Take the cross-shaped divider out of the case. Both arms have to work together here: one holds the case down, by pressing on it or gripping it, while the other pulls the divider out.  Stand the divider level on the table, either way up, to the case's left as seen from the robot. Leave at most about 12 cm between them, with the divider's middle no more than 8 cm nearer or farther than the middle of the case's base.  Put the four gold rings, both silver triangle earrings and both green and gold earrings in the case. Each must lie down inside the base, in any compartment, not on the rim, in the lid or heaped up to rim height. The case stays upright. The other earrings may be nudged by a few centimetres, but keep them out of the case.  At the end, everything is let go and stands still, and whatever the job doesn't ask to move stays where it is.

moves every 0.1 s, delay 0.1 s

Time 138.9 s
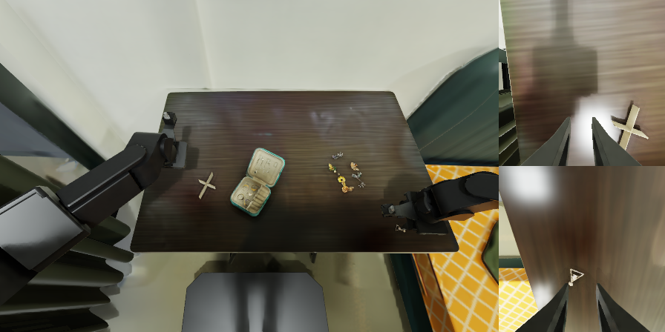C560 R609652294500600500503500600028e639539265 L452639338503593537600500492021e404578262

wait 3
R500502496
R500503494
R499506494
R499507497
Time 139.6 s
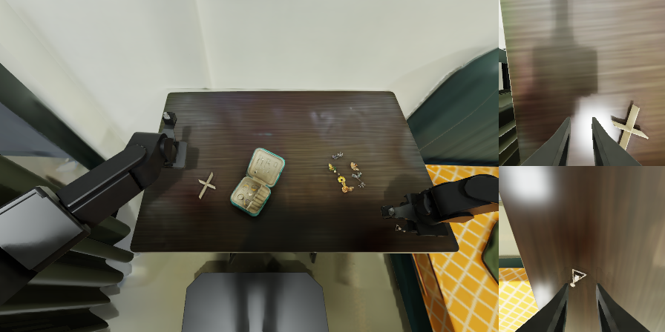C560 R609653293501600500503500600028e639540265 L452639338503593537600500492021e404578262

R499510500
R500512500
R501511499
R501508499
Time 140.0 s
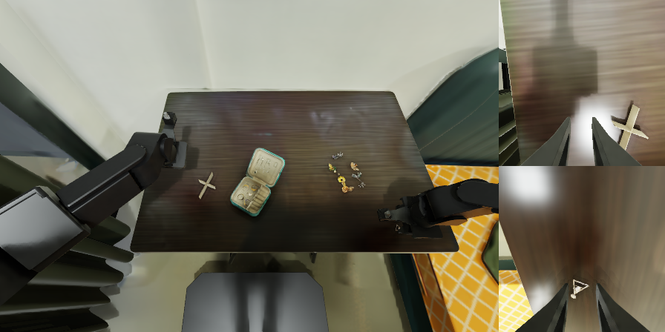C560 R609658293500600500503500600028e637543266 L452639338503593537600500492021e404578262

R502503500
hold
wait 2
R501501500500500500495
R501501500500500500495
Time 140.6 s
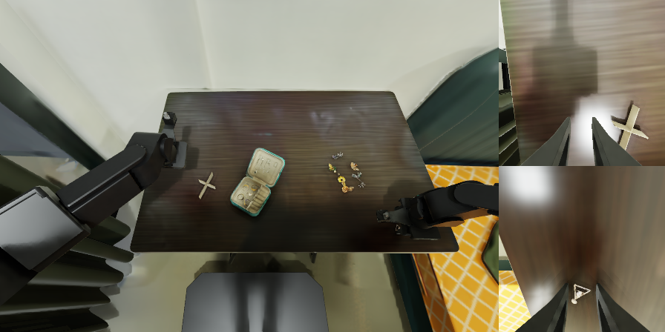C560 R609658292500600500503500600028e637543266 L452639338503593537600500492021e404578262

R501501500500500500492
R501501500500500500492
R501499500500500500492
R501499500500500500492
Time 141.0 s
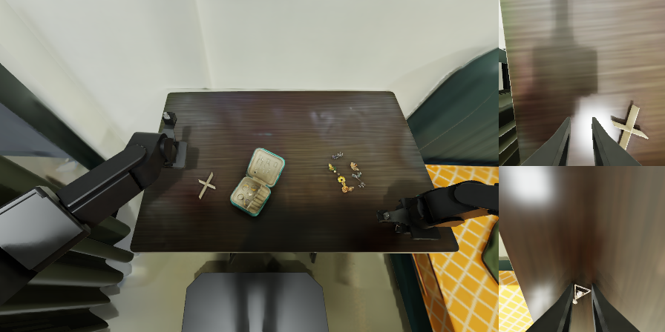C560 R609658292500600500502500600017e637543266 L452639338503593537600500492021e404578262

R501499500500500500493
R501499500500500500493
R501499500500500499495
R501499501500500499495
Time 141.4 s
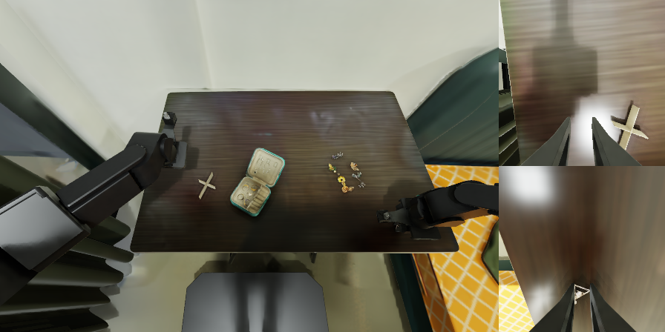C560 R609658292500600500502500600016e637543266 L452639338503593537600500492021e404578262

R501495500500500500506
R501491500
R501481501
R499473503
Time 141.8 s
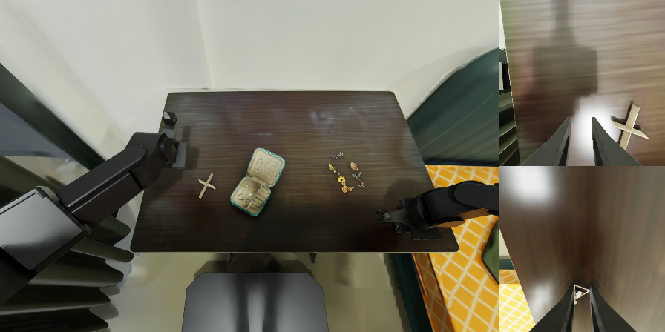C560 R609658291501600499502501600016e637543266 L452639338503593537600500492021e404578262

R499463507502501501500
R497458509503501502500
R495470510503501503500
R495483510503501502500
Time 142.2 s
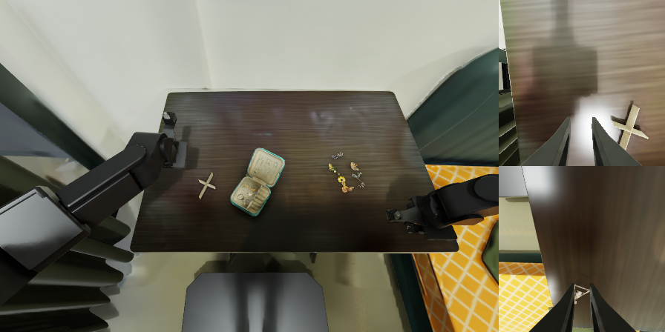C560 R611647290502600498502502600016e641537262 L452639338503593537600500492021e404578262

R495491507
R494492507
R494492508
R495492508
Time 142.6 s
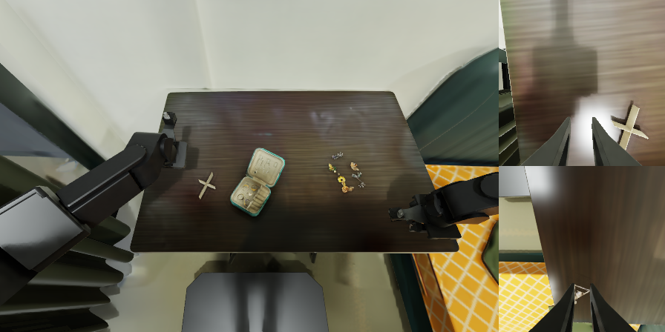C560 R610647290502600498502502600016e641535262 L452639338503593537600500492021e404578262

R497493508
R498496505
R500498501
hold
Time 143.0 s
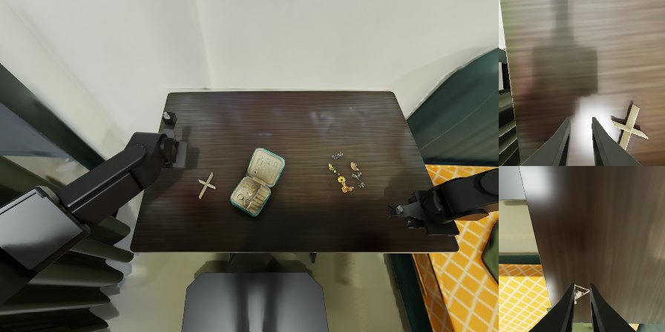C560 R609645292501600500502500600016e641535262 L452639338503593537600500492021e404578262

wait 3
R494498502500501501500
R486498503501502501500
R473497507501503502500
R462498507500504504500
R465500506501501504500
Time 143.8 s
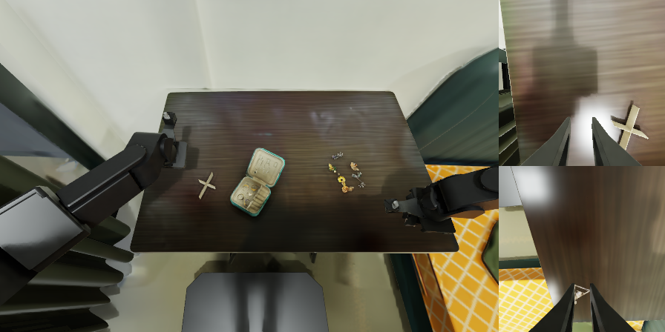C560 R604643294500600501510499599016e641535263 L452639338503593537600500492021e404578262

R463500505501501505500
R463500503500503504500
R458501504500503504500
R453502502499502505500
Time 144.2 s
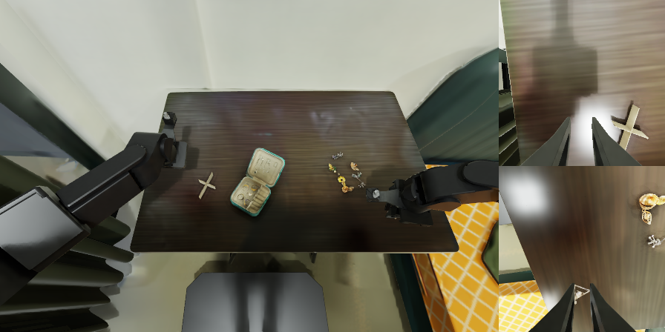C560 R591642299496600504516496599016e638539266 L452639338503593537600500492021e404578262

R455502500499502505500
R457502499499503504500e489522507
R457502499499503504500e488524506
R454503499499504506500
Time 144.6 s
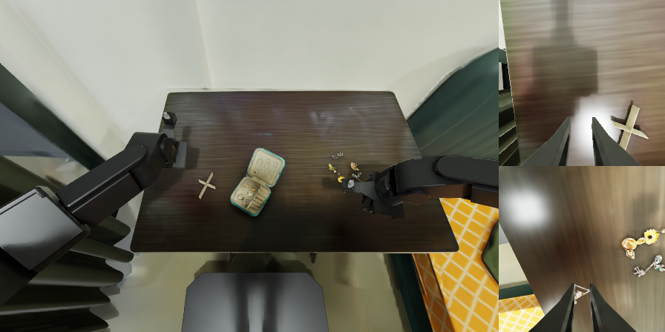C560 R576640303492599506522496597016e634545270 L452639338503593537600500492021e404578262

R456502500499504505500
R457502500500503504500
R456502499500503505500
R456502497499503505500
